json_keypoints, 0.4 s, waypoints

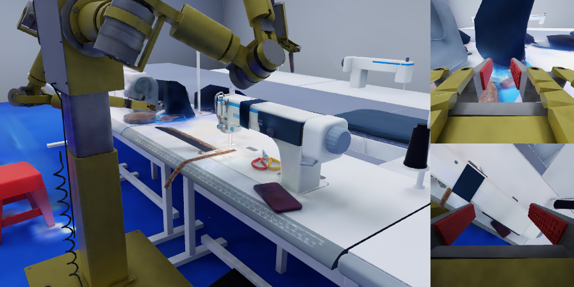R 464 -402 325, 26 -1 -97, 59 -79 16, 83. L 454 413 71, 92 30 -27, 31 -95 0, 32. Camera -337 -1209 476, 55 77 -32, 82 -58 0
{"right": {"points": [433.3, -401.3, 440.9, 434.0, -361.2, 316.6, 494.4, -443.0, 333.3]}, "left": {"points": [344.4, 377.5, 103.6, 462.2, 388.3, 70.8, 446.4, 437.6, 71.1]}}

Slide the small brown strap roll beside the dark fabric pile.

{"right": {"points": [433.2, -401.1, 440.9, 433.8, -361.1, 316.6, 494.3, -442.8, 333.3]}, "left": {"points": [348.0, 378.3, 102.2, 466.0, 388.6, 69.5, 449.7, 439.0, 69.5]}}
